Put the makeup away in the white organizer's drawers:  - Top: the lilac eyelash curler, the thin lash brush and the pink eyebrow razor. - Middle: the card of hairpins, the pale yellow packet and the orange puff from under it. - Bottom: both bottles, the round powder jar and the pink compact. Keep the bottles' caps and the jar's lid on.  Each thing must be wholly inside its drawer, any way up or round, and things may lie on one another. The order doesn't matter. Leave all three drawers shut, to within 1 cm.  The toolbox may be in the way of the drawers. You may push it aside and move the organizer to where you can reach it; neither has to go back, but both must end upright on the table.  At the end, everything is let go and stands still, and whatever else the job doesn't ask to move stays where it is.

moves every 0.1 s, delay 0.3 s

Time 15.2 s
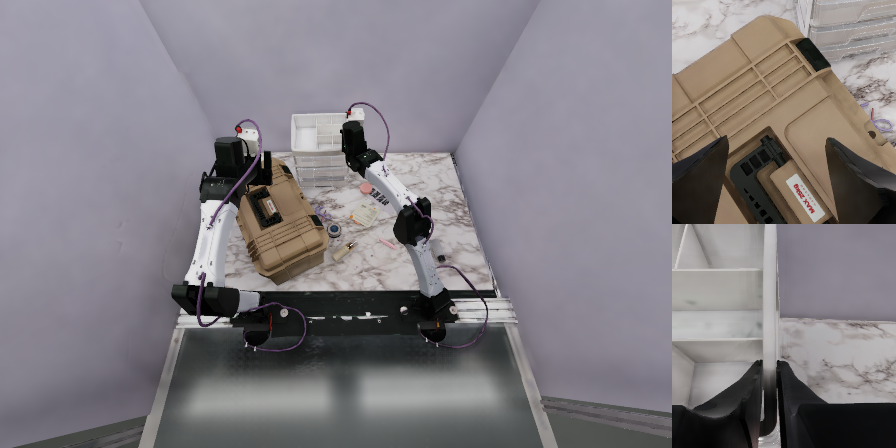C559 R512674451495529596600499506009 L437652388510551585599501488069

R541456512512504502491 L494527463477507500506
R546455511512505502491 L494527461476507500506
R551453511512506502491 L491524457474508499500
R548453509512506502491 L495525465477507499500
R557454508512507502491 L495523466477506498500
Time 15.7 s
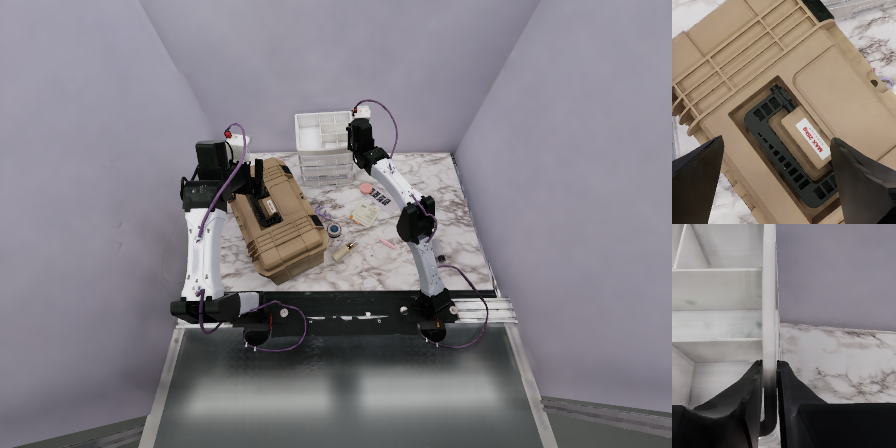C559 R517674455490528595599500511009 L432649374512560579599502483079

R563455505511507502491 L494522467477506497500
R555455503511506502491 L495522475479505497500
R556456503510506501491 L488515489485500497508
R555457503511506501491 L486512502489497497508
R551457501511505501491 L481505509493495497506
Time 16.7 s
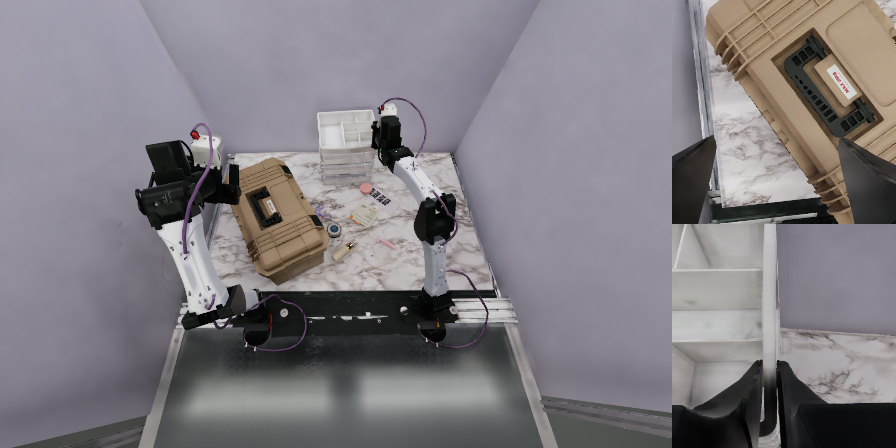C559 R541674458490529595599500511009 L421636359506561579599506488086

R548460499511505501491 L501531510486502494500
R552460499510504500491 L500528509487501495500
R557461499510505500491 L501520506491501497500
R547461498510504500491 L501512502494501498500
R553461497510505500491 L501506500
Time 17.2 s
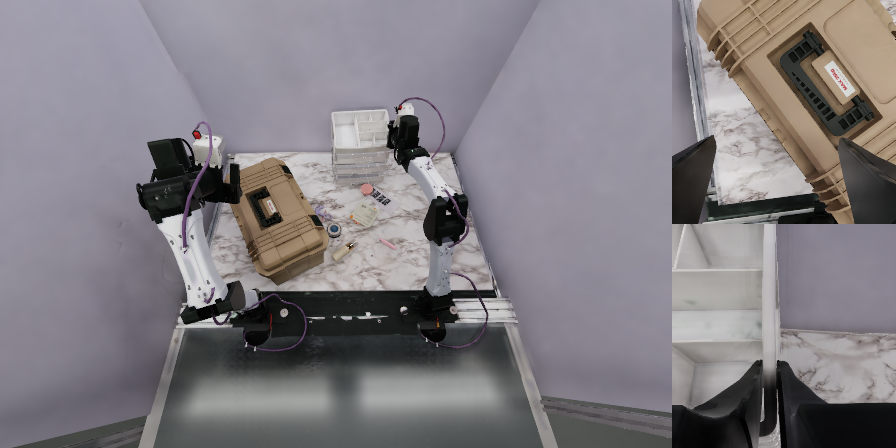C559 R556674459491530595600500509009 L421640361509567574599502486086

R557461497510505500491 L500502500
R547462497510504500491
R552462496510504500491
R556463496510504500491
R546462496510504500491
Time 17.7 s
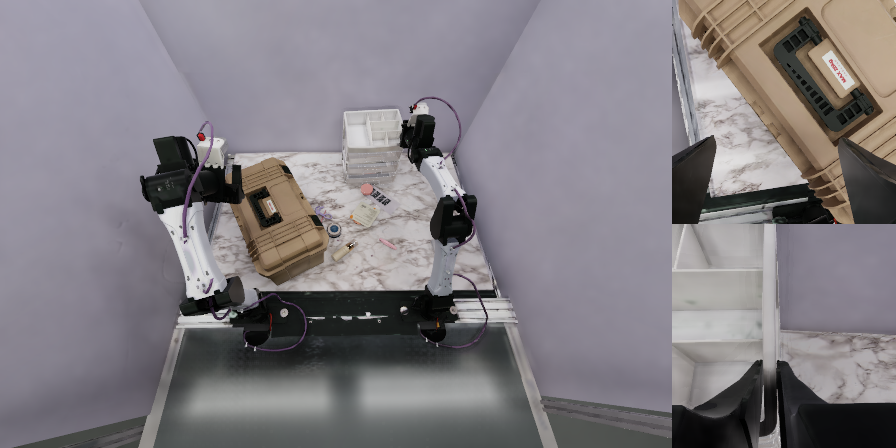C559 R569674459491530595600500510009 L421643361511571570599499486086

R551463496509504500491
R554464496509504500491
R543463496509503500491
R544464496509500500491
R545464495509497500491
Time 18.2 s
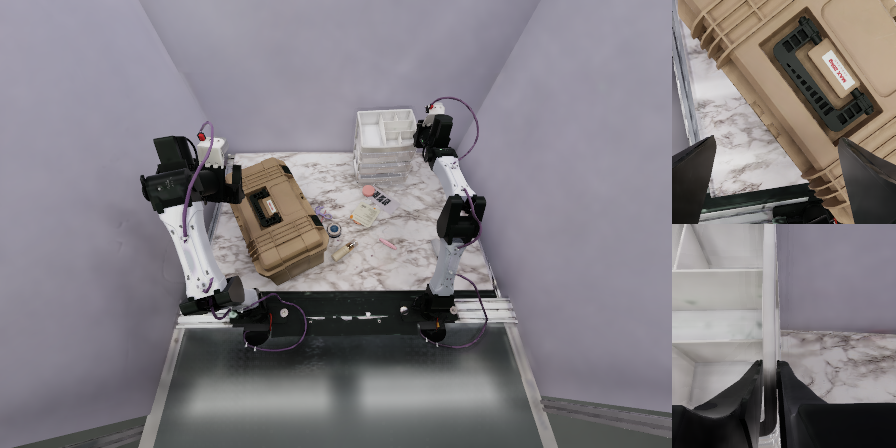C559 R582674460491530595600500509009 L421644361511571570599499486086

R548465493508492501491
R553467492508490501491
R556469491507489501491
R553470491508488502491
R536470494508490502491
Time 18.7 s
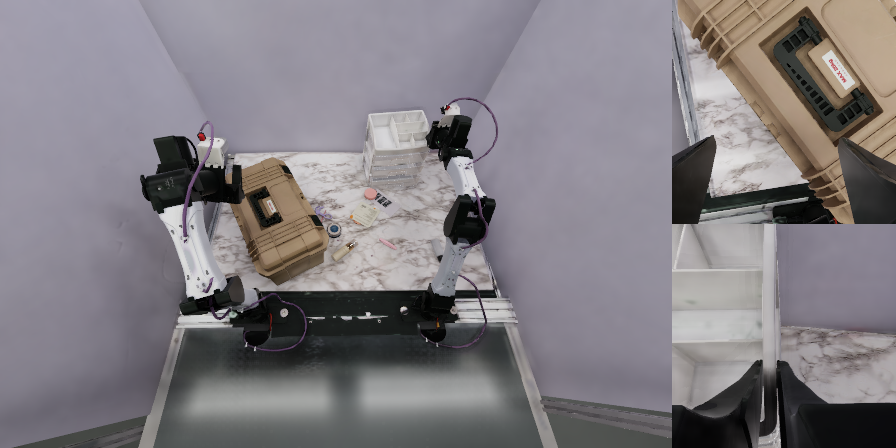C559 R596675457485531594599501516009 L421644361511571570599499486086

R530473492506488503491
R528476491505486504491
R520476492505487504491
R527471494507493503491
R534466497510499500491
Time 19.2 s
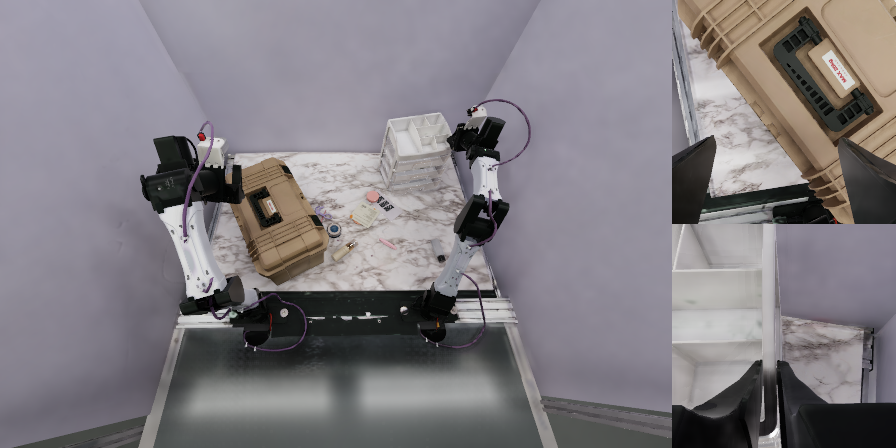C559 R614675455477531592597502523009 L421644361511571570599499486086

R541461502512502499491
R534461503512503499491
R524461501512502499491
R511462498510501500491
R501458501513498498491
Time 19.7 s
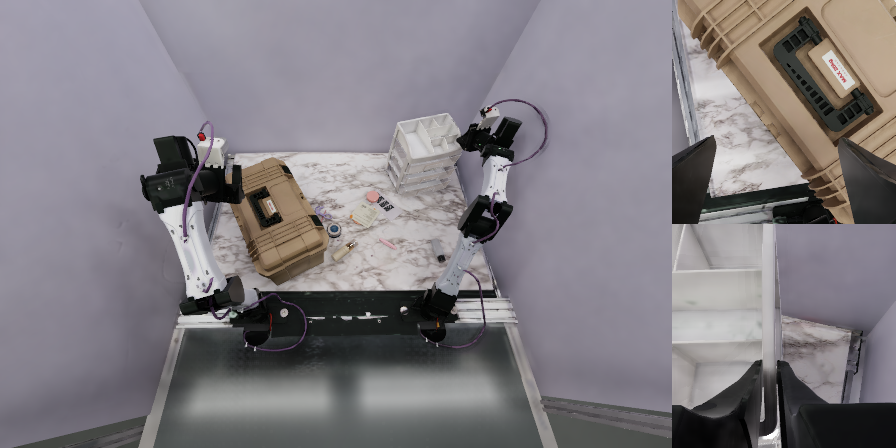C559 R626674456473530592596502528010 L421644361511571570599499486086

R498454504516497497491
R495462505516496497491
R491471506515495497491
R488482504512495499491
R486494499506496501491
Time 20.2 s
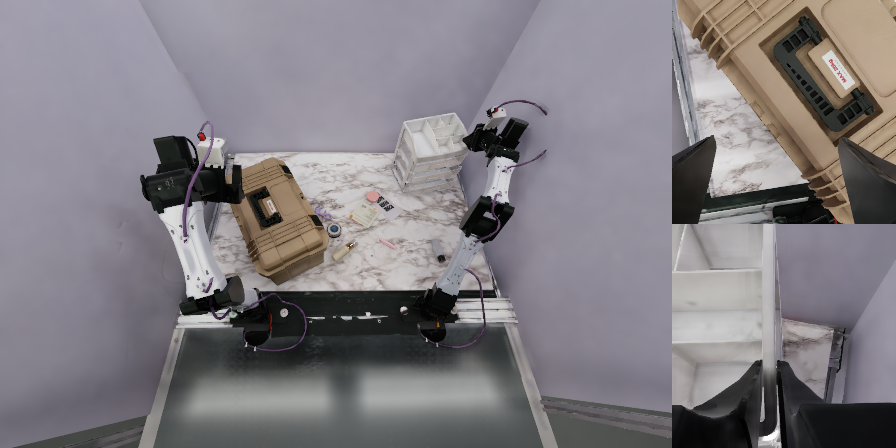C559 R629674456475529592597501526009 L421644361511571570599499486086

R488493498504497501540
R489493498503497501540
R489492498502497500536
R491490498502497500500
R492489497502497500500
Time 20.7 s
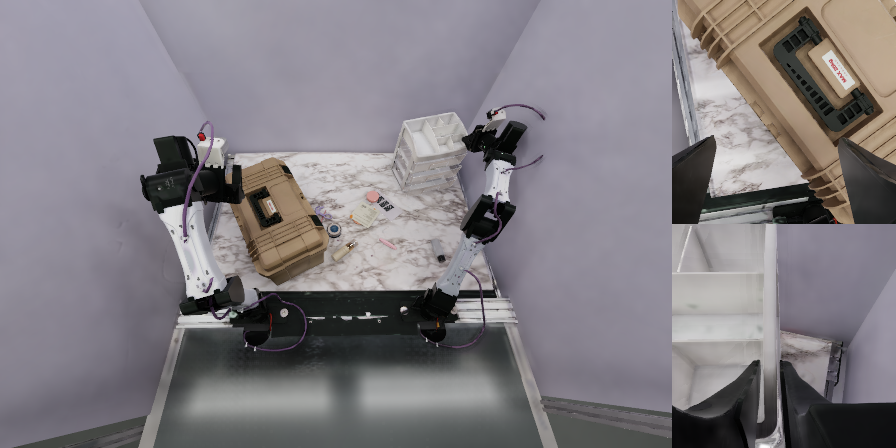C559 R629675457473523594596500527046 L421644361511571570599499486086

R493489497502497500500
R493490497502498500500
R494486493500498501500
R496483489499498502500
R497480485497499503500
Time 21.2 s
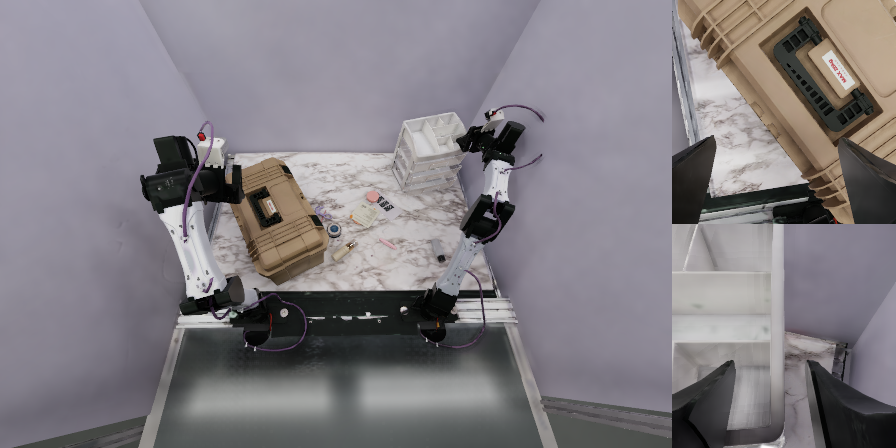C559 R627675457472523593596500529049 L421644361511571570599499486086

R498479483495499503500
R500475486497500502500
R503471490501500500500
R505473493503501499500
R506475494503501498500
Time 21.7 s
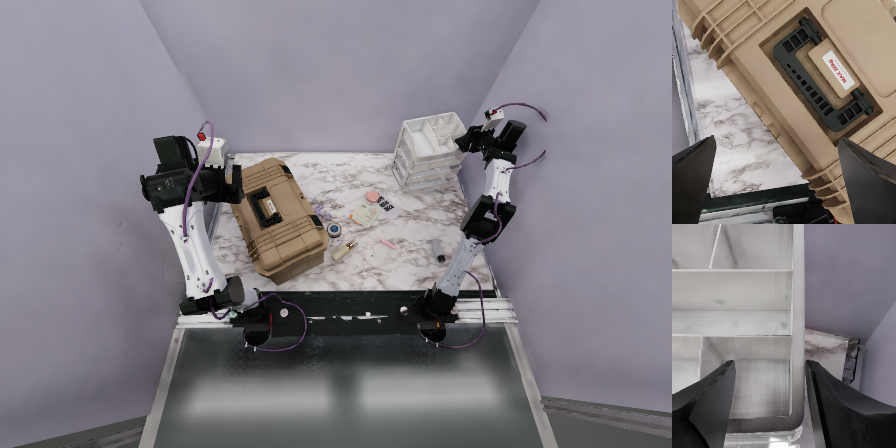C559 R625673454469525592595504531049 L421644361511571570599499486086

R506474495504501498500
R507472495505501498500
R507474496505501498500
R508476496504501498500
R509477496504502498500
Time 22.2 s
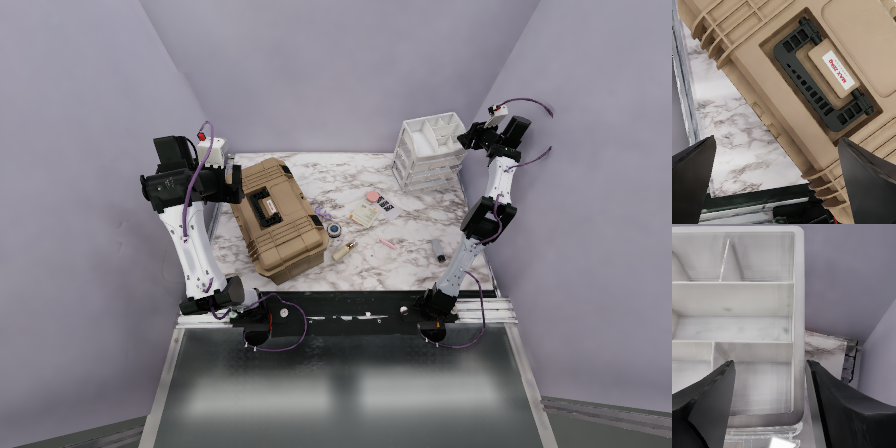C559 R625668453469524592595503531049 L421644361511571570599499486086

R509481496503502498500
R509489496
R509490496
R509490496
R509490497
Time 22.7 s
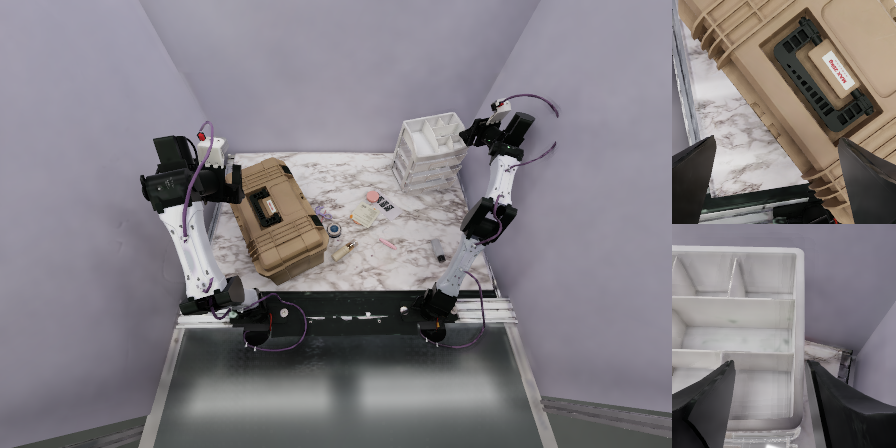C559 R625664453469522592595501532049 L421644362511571570599499486086

R509491497
R506494498
R503501500
R500504501
R499503501
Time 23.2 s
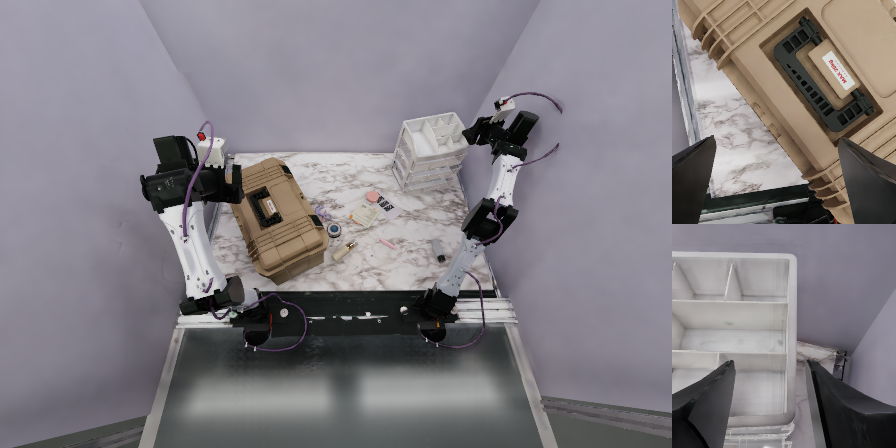C559 R627660452470521593595500530049 L421644362511571570599499486086

R499502501
R499502501
R499502501
R499502501
R499502501
R499502501
R499502501
R500502501
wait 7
R500493497505497498500
R500485494509495495500
R504486480509499495500
R509481466509503494500
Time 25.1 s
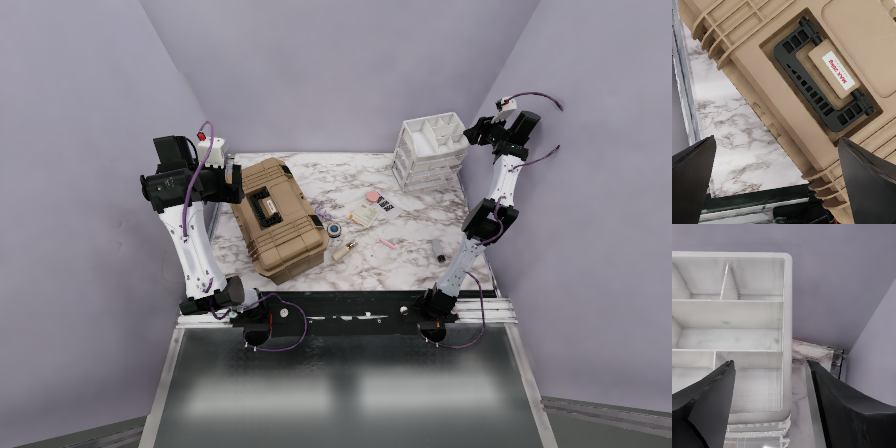C559 R627661452471521593595500530049 L421644362511571570599499486086

R511477467509504495500
R500476473509505495500
R487486480508504495500
R480505484503504498500
R474511487502502499495
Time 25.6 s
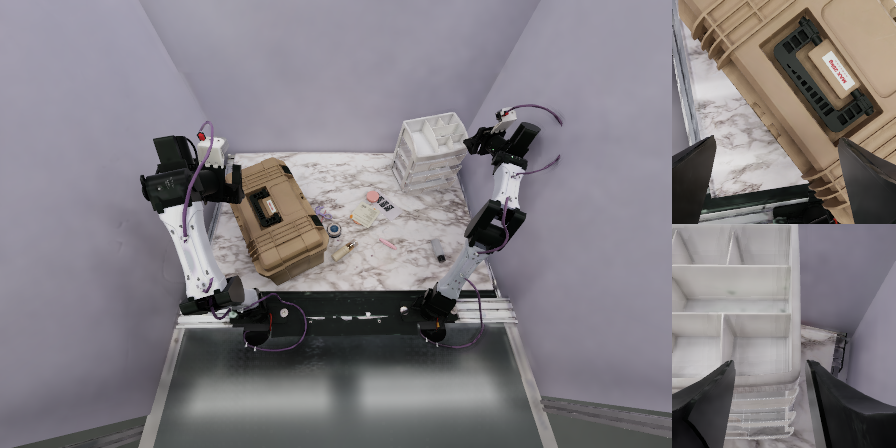C559 R629661443474518595596497528049 L421644362511571570599499486086

R470509490503501499495
R467510488503501499500
R467511486504501499494
R470511485505501499494
R475511485505501499500
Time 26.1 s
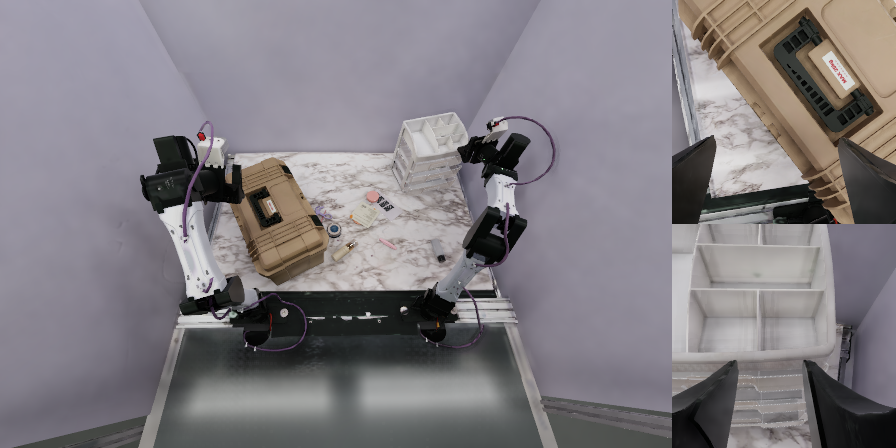C559 R618670435475521595596496526045 L421644362511571570599499486086

R482517485504503500492
R487521485503504500493
R489524485502505501495
R487525487502504501500
R484525489503504501500
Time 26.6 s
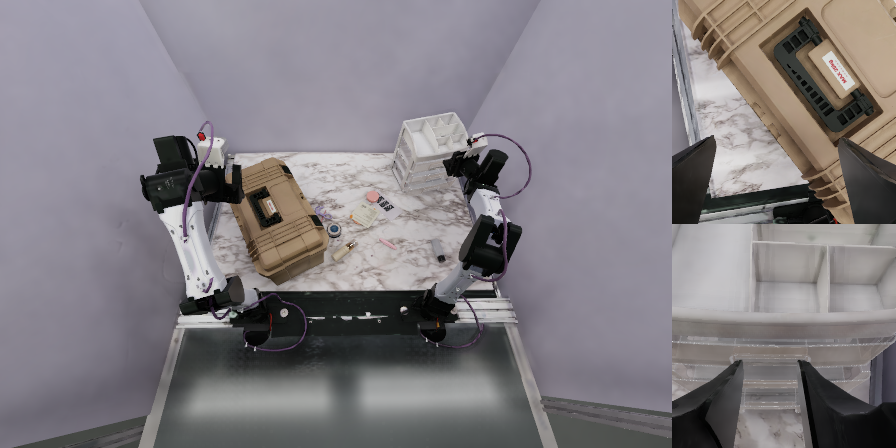C559 R606679427475521595596494526032 L421644362511571570599499486086

R483522491503503501500
R482523496503502502500
R482523501503501502500
R485519504503500502500
R488526512500501504500
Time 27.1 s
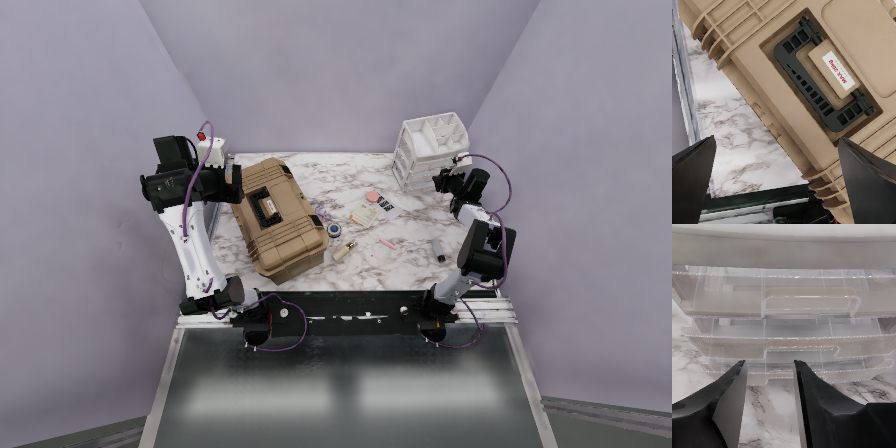C559 R599694420477524594597495524032 L421644362511571570599499486086

R493536519497502505500
R493534529498502506500
R492524536500502506500
R491508539503500504500
R491496540506499503500
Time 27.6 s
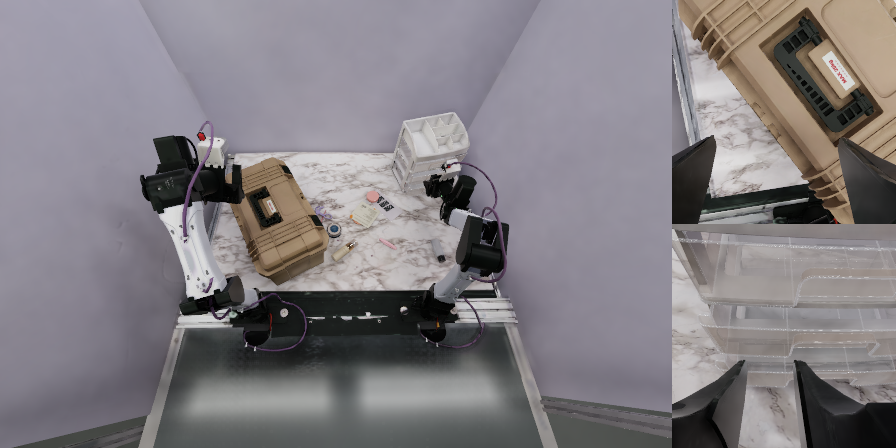C559 R593705422476524594597497525032 L421644362511571570599499486086

R495493529506500502500
R498496519504500502500
R500497512502501502500
R501496510
R500493506503498502500
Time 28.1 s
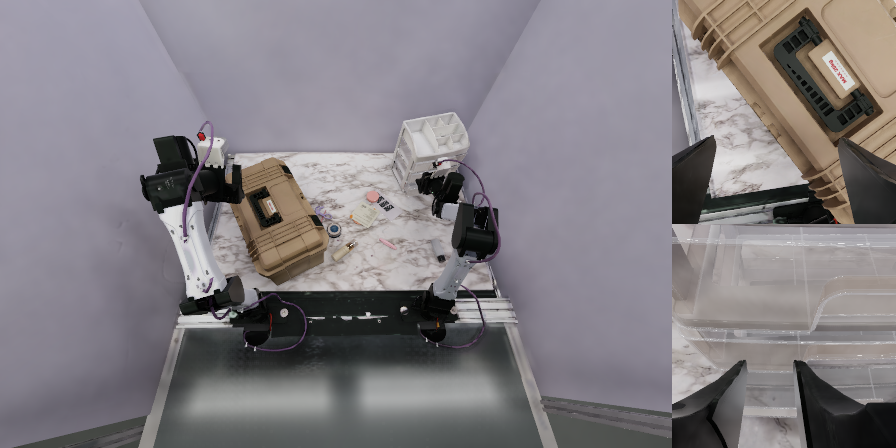C559 R590709431475523594597499526032 L421644362511571570599499486086

R499491501505495501500
R506493487504495501500
R510495473504495501500
R513498470502496501500
R519487470508497499500
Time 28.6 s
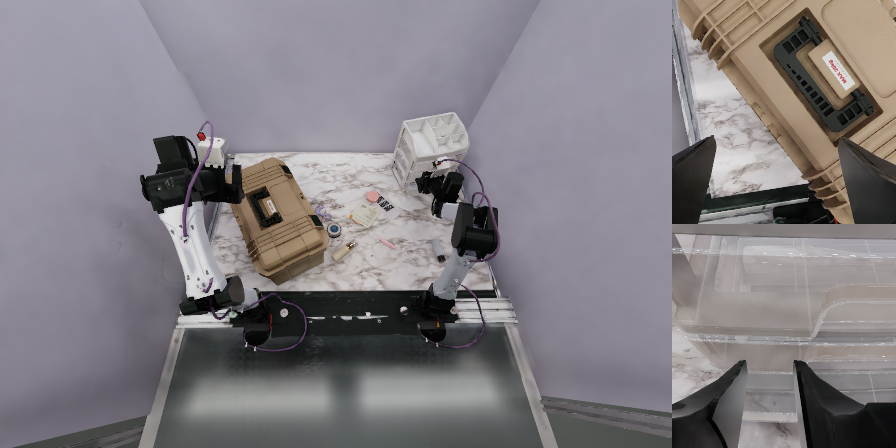C559 R589707432473521594596499528032 L421644362511571570599499486086

R522473475515498497500
R524484480517498497500
R527497485516498498500
R524514494511498499505
R521533497505498501505
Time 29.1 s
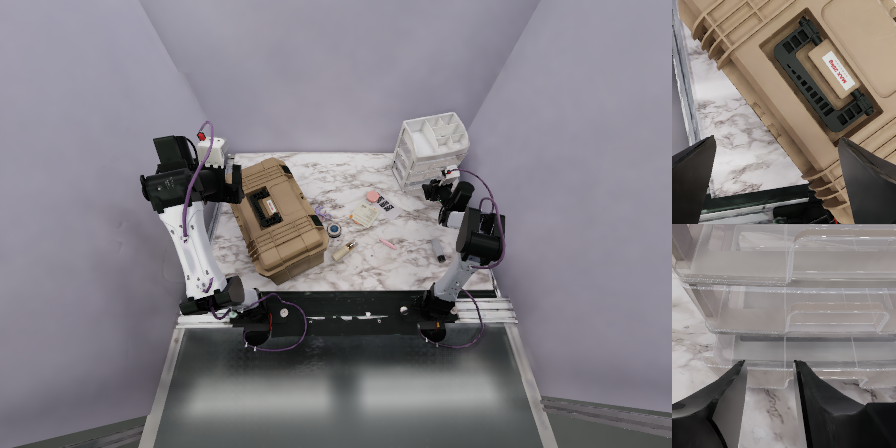C559 R598707421473515595596498527032 L421644362511571570599499485086

R516539497501499503500
R512537499499500504500
R509529501498501504500
R508524503498501503500
R508521504498501503500
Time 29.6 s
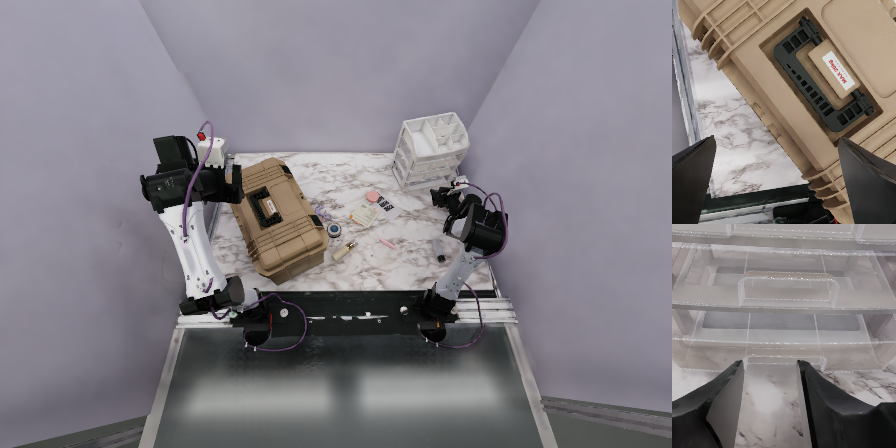C559 R607715421475508596597495526037 L421644362511571570599499485086

R509516505499502502500
R507513506499501502500
R505510506
R504509508499500502500
R502510508
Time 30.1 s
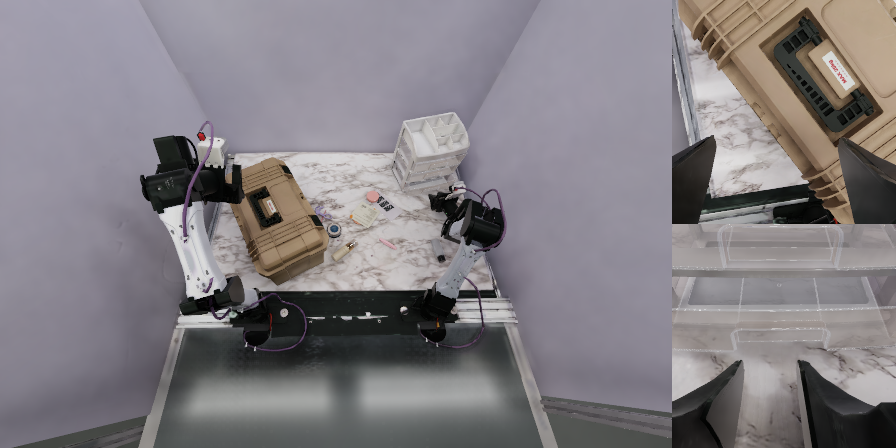C559 R608723421475510596597498525037 L421644362511571570599499485086

R500511507
R498513506498499502500
R499510505
R500507505
R500505504
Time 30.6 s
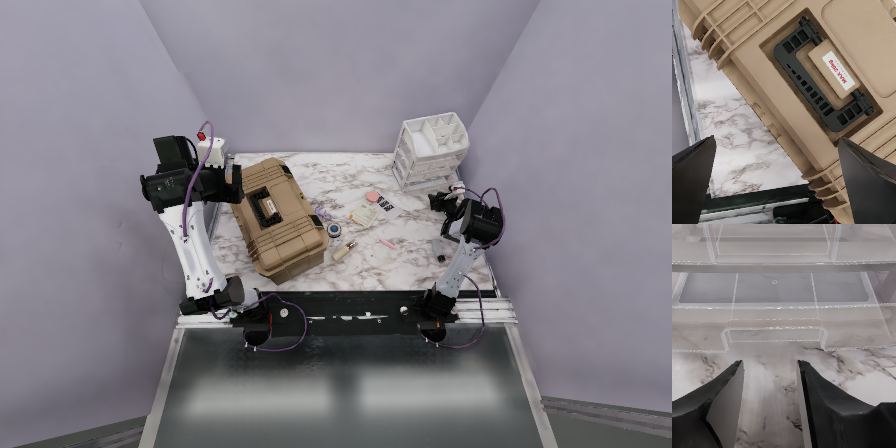C559 R608725423475510596597498525037 L421644362511571570599499485086

R500506503
R500507502
R499507502
R499506501
R499504501
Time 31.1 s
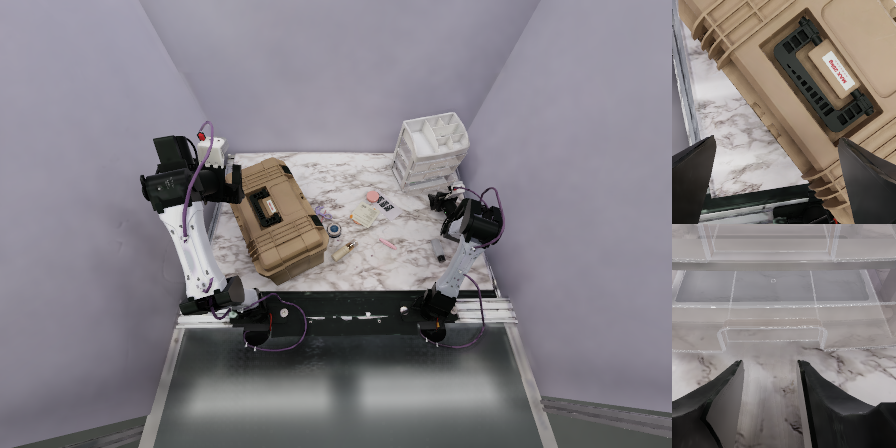C559 R609726424475510596597498525037 L421644362511571570599499485086

hold
hold
hold
hold
hold
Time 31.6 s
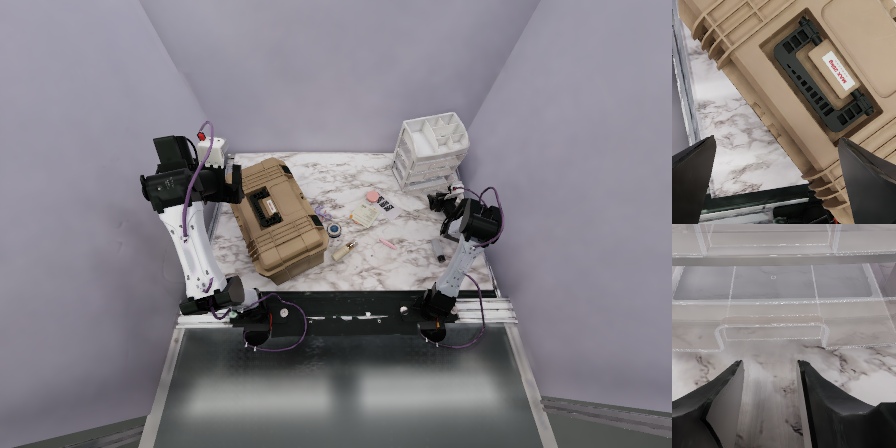C559 R608727424475511596597499525037 L421644362511571570599499485086

R500504502498501501500
R500507504497502502500
R497507513496501502505
R494507520497500502505
R493505526497500501506
R493505527
R494503525498500500500
R495500524500500500500
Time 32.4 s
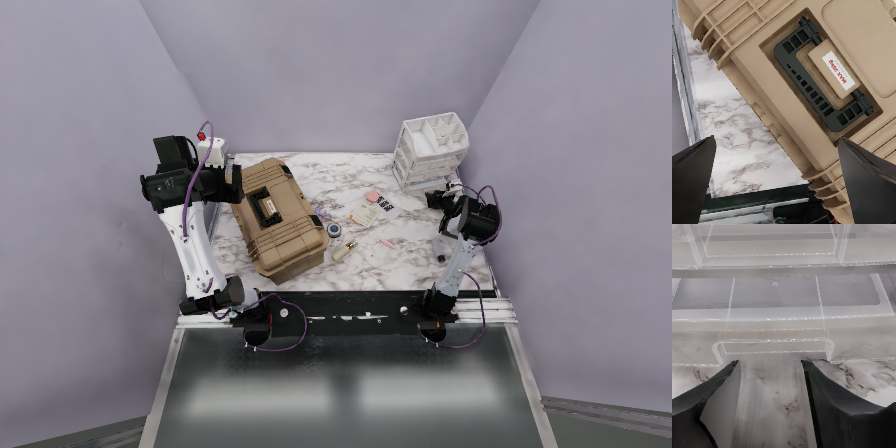C559 R606728430473511596596501527042 L421644362511571570599499485086

R497500518
R498500513
R499499509
R499498507500500500500
R499499506
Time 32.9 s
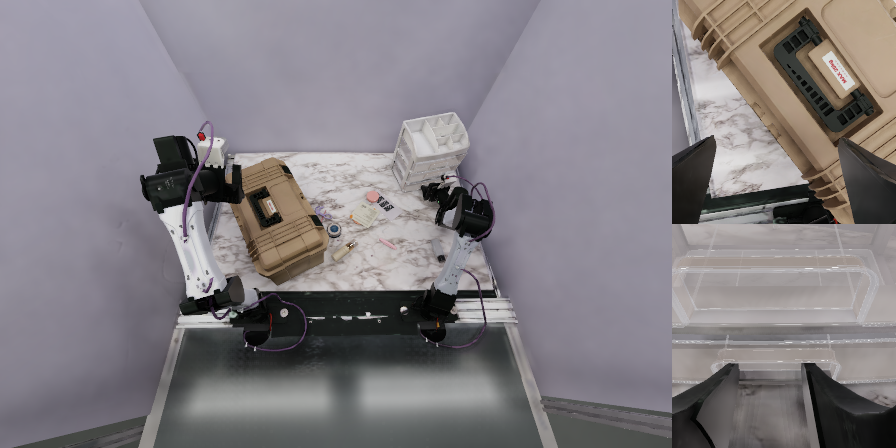C559 R604728439472511595596500528044 L421644362511571570599499485086

R499499505
R498499503500500499538
R498499502500500499538
R498499502500500499527
R497499501500499500514
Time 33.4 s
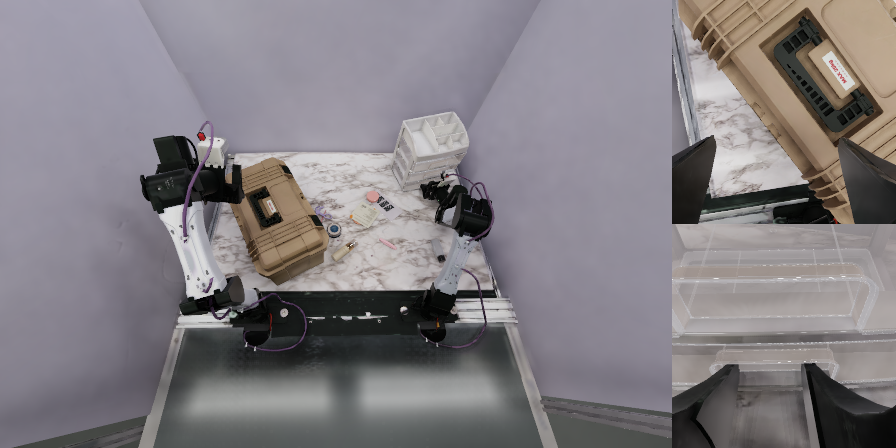C559 R604728440472511595596501528049 L421644362511571570599499485086

R497499501500499500514
R497499501500499500514
R498499501500499500514
R498499501500499500514
R498496498502499499514
R499494496503498499514
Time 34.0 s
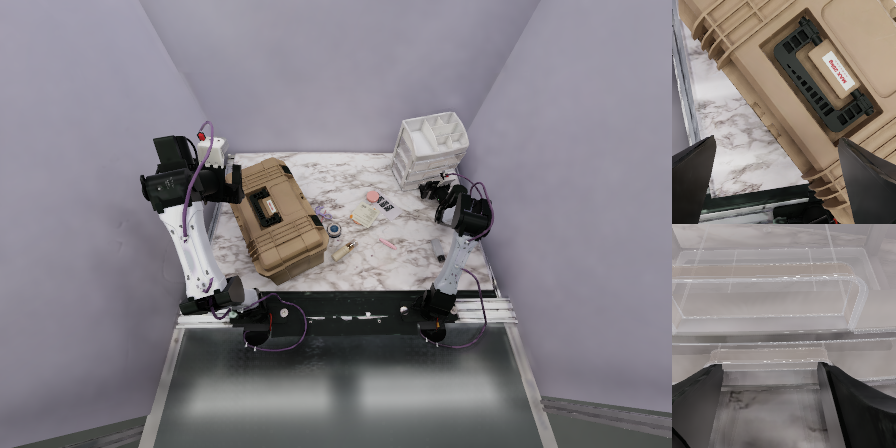C559 R604728440474511596596500527067 L421644362511571570599499485086

R501492487504497498514
R504489479506497498514
R508490465506497497514
R509490453505496497514
R508490458503496497514
R508490457503495497514
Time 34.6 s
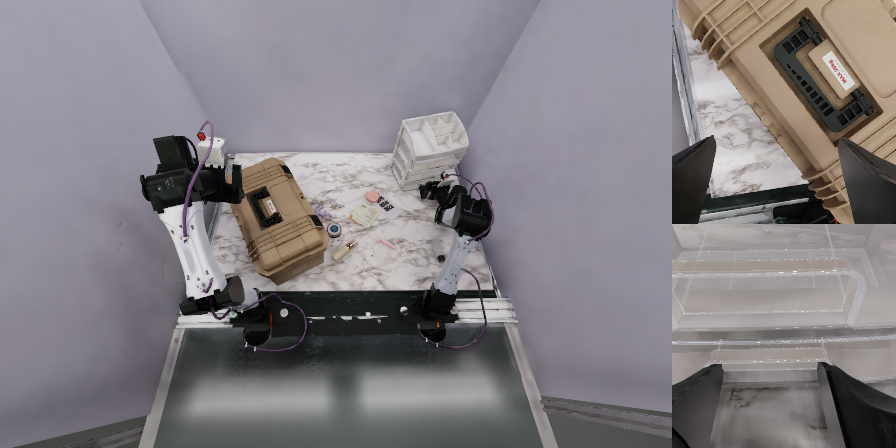C559 R605728438474510596596500526067 L421644362511571570599499485086

R508490456502495497514
R506490459503495497514
R507490455502495497514
R506490457503496497514
R505491458502496497514
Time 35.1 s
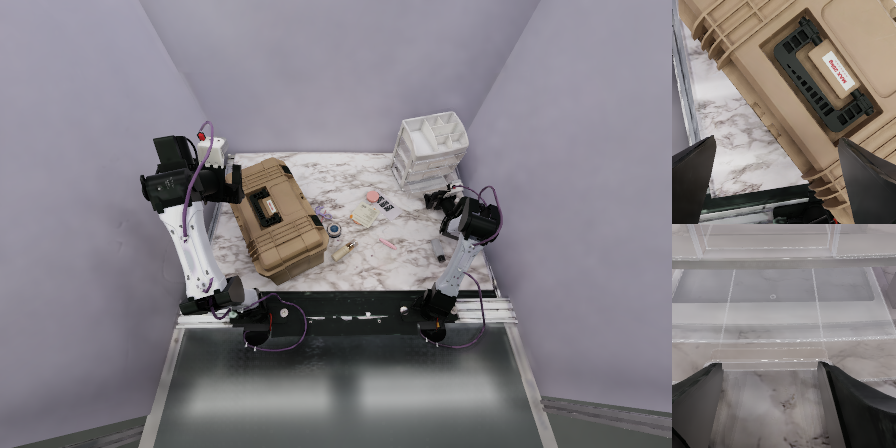C559 R609728424473510596596500528067 L421644362511571570599499485086

R506492462502497498514
R505492468502498498514
R505493471502499499514
R505493474501499499514
R505494477501500499514
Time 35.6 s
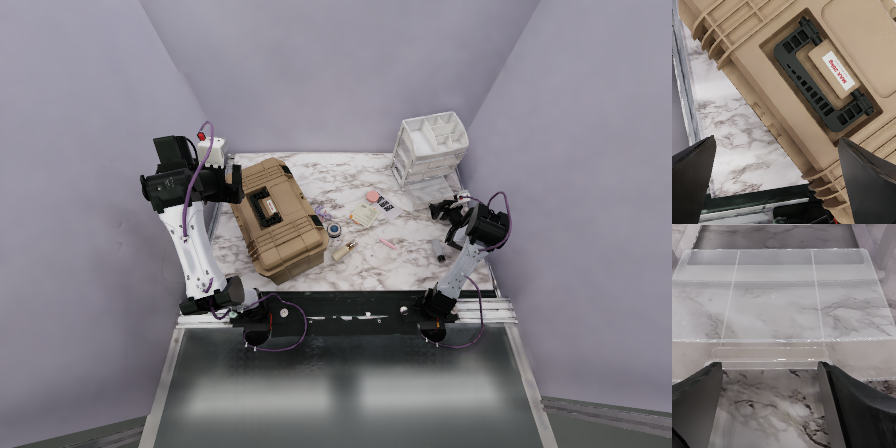C559 R612728412472511595596500528067 L421644362511571570599499485086

R504494480501500499514
R505495481501501499514
R505495482500501499514
R507496481500502500514
R507496482500502500514
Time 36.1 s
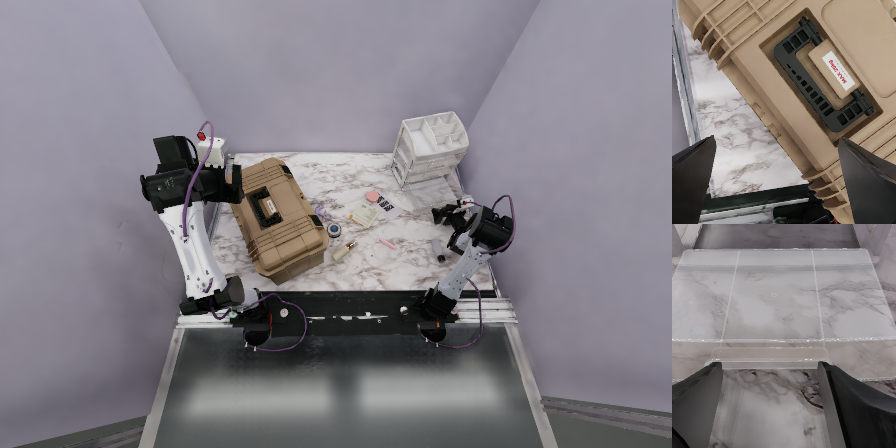C559 R613728408472511595596500528067 L421644362511571570599499485086

R506496484500502500514
R504496487500502500514
R504496487500502500496
R504496488
R504496488
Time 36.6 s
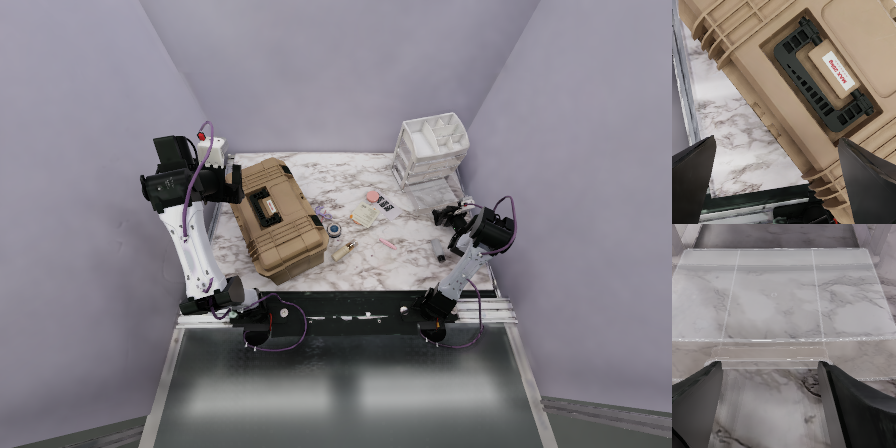C559 R613728406472511595596500528067 L421644362511571570599499485086

R504495489
R504495489
R504495489
R504495492
R503495496
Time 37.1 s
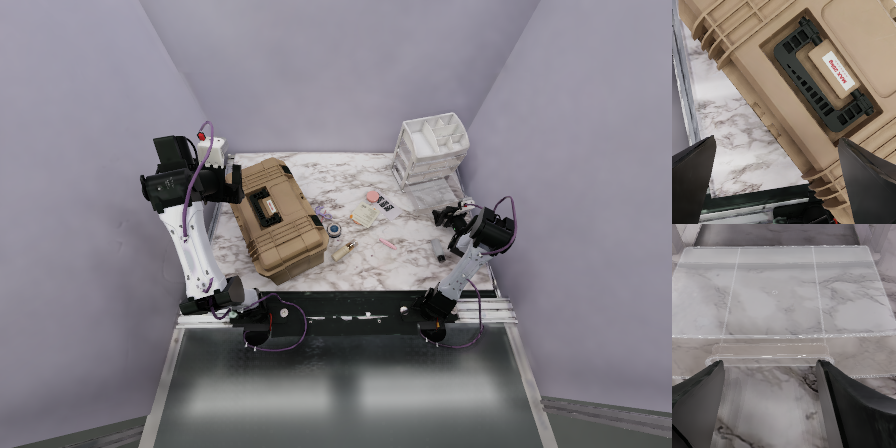C559 R613728405472512595596501528064 L421644362511571570599499485086

R501497499
hold
hold
hold
hold
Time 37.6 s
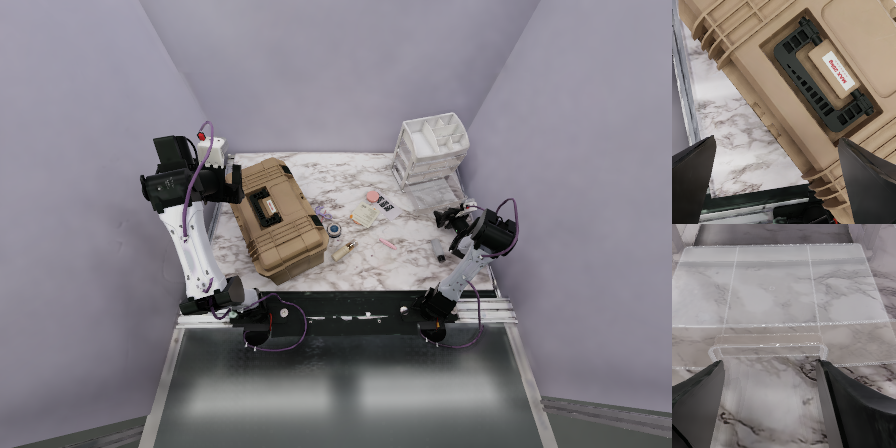C559 R614727403473511596596501527064 L421644362511571570599499485086

R500507495492500501500
R499515491484500503500
R497519482476500504493
R495523476470501506493
R495520471467504506492
R495516468465507506500
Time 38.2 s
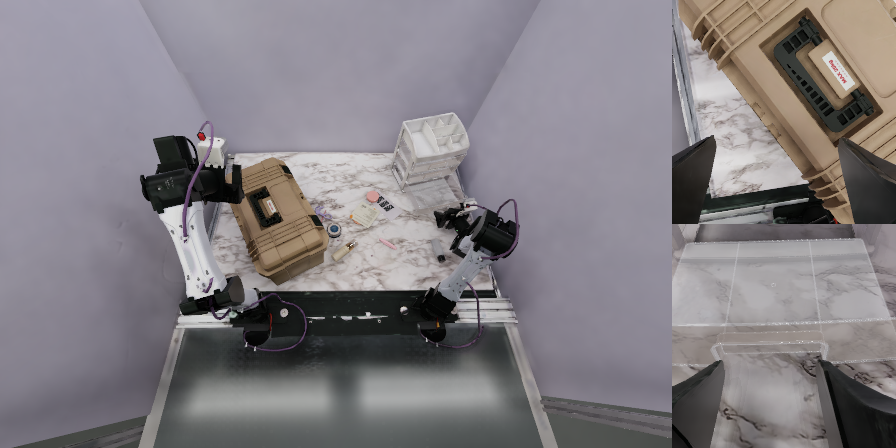C559 R614726401473518595596503527063 L421644362511571570599499485086

R495493474470514504500
R494473480476519503500
R483477478478521503500
R474489475478520506500
R474507472478519509500
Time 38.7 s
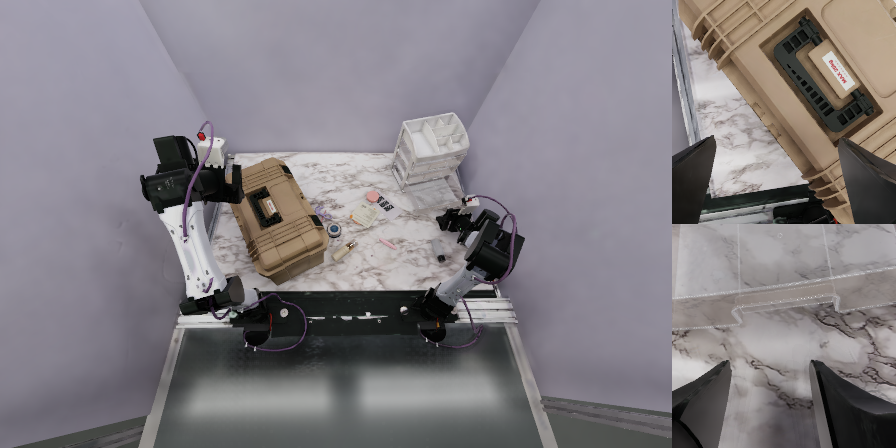C559 R613722392481543588598511516055 L421644362511571570599499485086

R471518467476520511500
R468520464477521510500
R468517464478521509500
R466511467481520508500
R468510470482522508500
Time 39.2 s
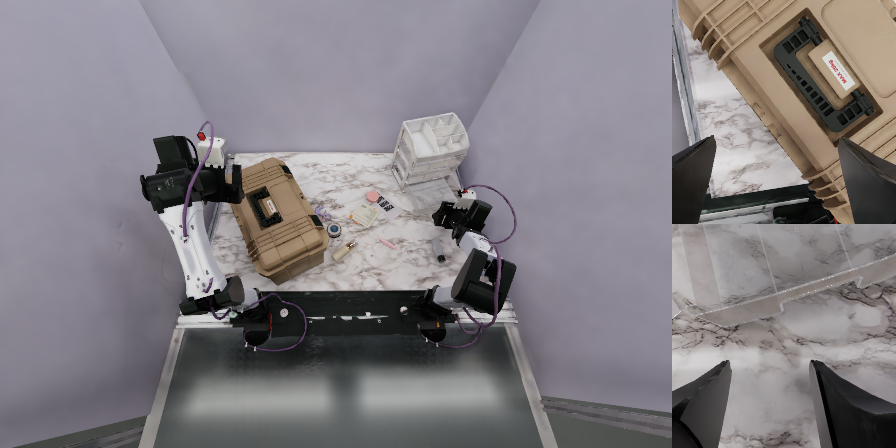C559 R602714385494556583599516497055 L421644362511571570599499485086

R468511471482522508500
R465512473483520508500
R466510476484520508500
R466506479485520507500
R479502486489517505500
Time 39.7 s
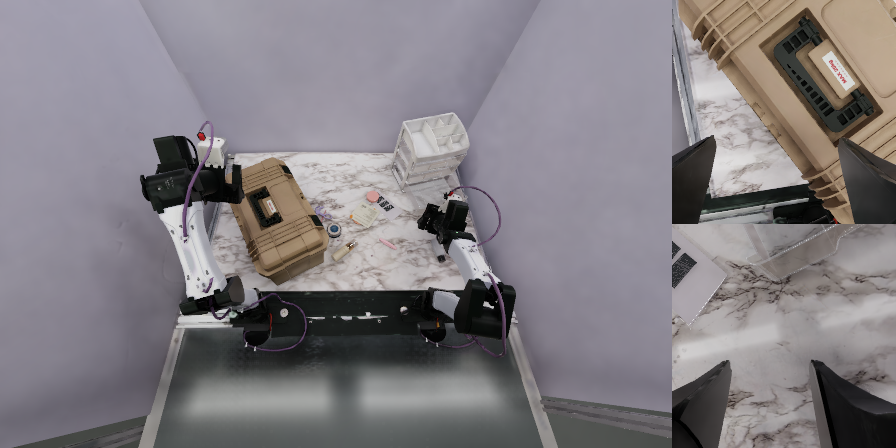C559 R587712377499565576596522482055 L421644362511571570599499485086

R479499490490517504500
R477500490490516504500
R468501488488515505500
R472502490489512504500
R475504489488514503500
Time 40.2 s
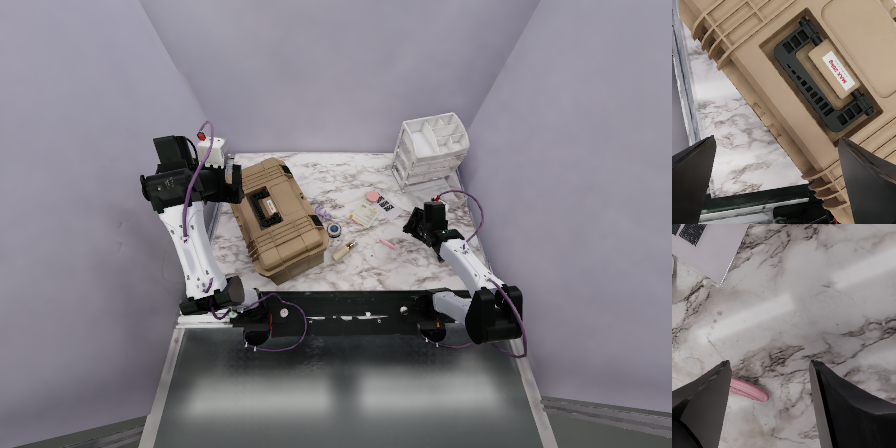C559 R573714370502575567591527467055 L421644362511571570599499485086

R474505488487515502500
R467505486486515503500
R473504488488512502500
R475504487488514501500
R474503485487514501500
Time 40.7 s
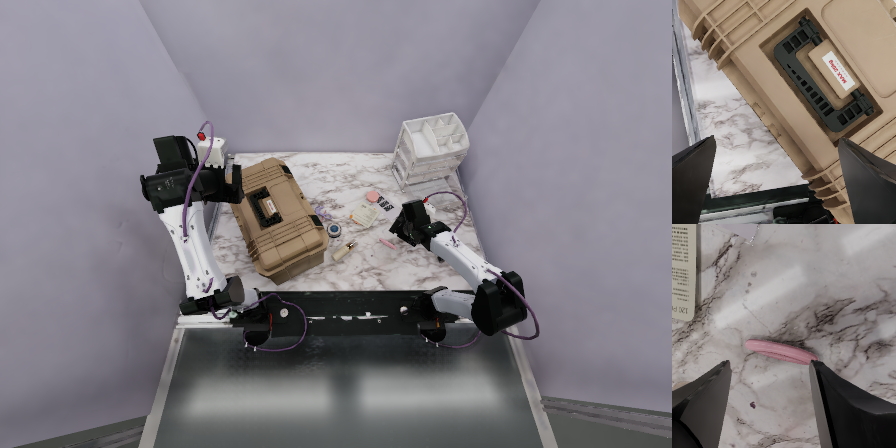C559 R556714366500583556585530456055 L421644362511571570599499485086

R467503484485514501500
R475503486488511500500
R476504485487512499500
R474504482486513499500
R465503480484513500500
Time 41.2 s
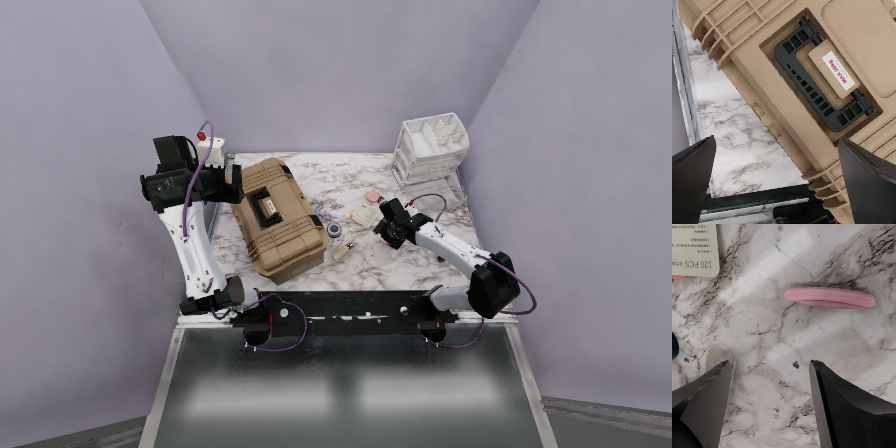C559 R543714362498589546579530446055 L421644362511571570599499485086

R473504483487510500500
R475504481486511500500
R474503479485512500500
R465502478484512500500
R472503480487509499500
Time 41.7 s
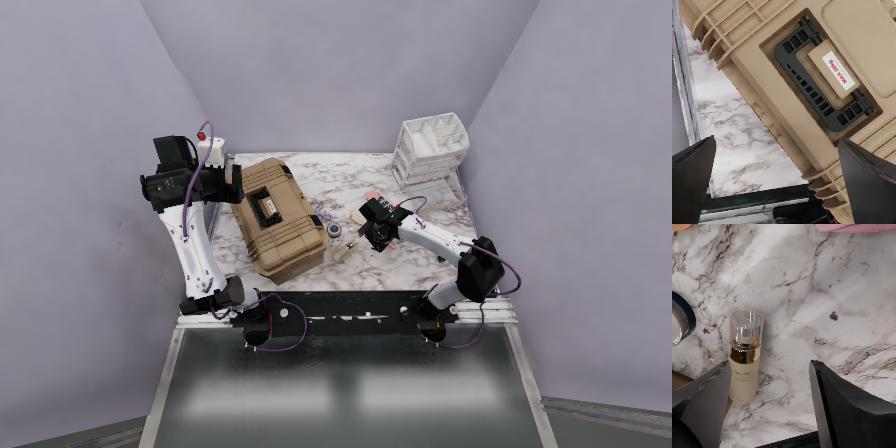C559 R529714356497594534571526434055 L421644362511571570599499485086

R473503485490507500500
R475502491493504500500
R472500496496503501500
R472501497497501501500
R480503496497501499500
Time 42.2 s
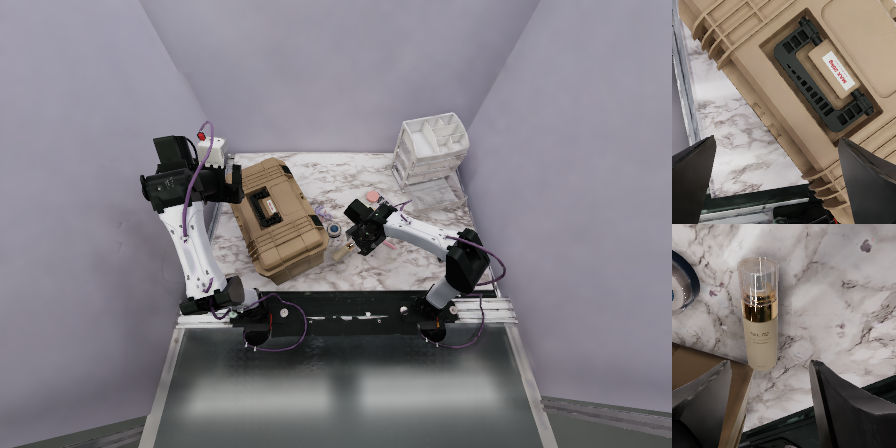C559 R516713353493597524563523426055 L421644362511571570599499485086

R488509498496501497500
R493514498496501496500
R496518496496501494500
R497518496496501494500
R498517495496501494500
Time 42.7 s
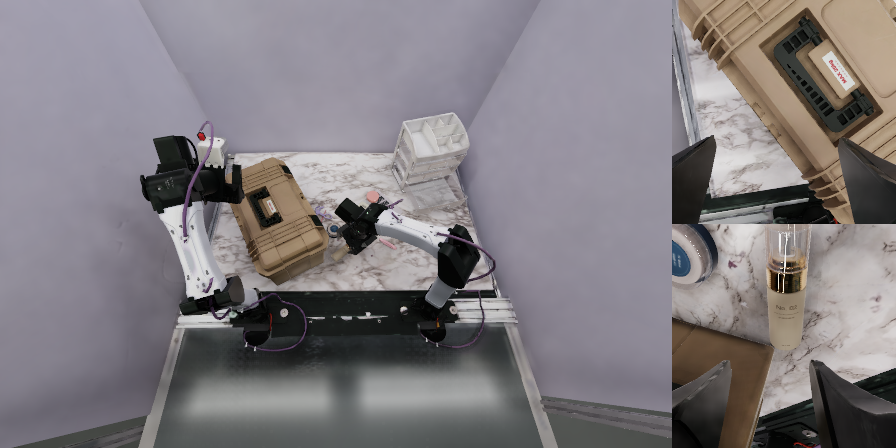C559 R508713352489597522562524426055 L421644362511571570599499485086

R499516495496501494500
R500516495496501494500
R500516495496500494500
R500514495497500494500
R501512495497500494500
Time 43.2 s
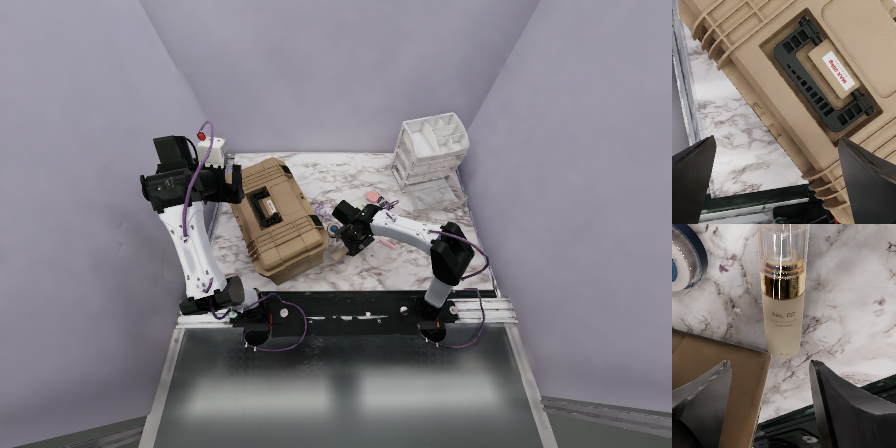C559 R507717352491598520562521425055 L421644362511571570599499485086

R502510495497500494500
R502509496498500494500
R502509496498500494500
R502508496498500495500
R503507497498500495500
R504503498499501496500
